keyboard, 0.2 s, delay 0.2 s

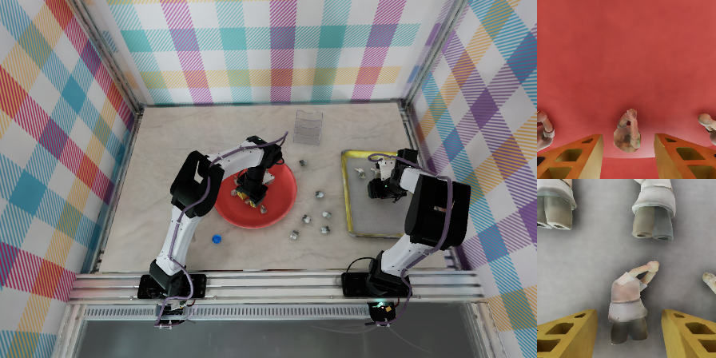R 373 928 486, -4 94 33, 100 1 8, 42. L -90 922 453, -22 96 -19, 78 5 -62, 34. Camera 946, -2 86 50, 100 2 0

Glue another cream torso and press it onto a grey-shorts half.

L> x1
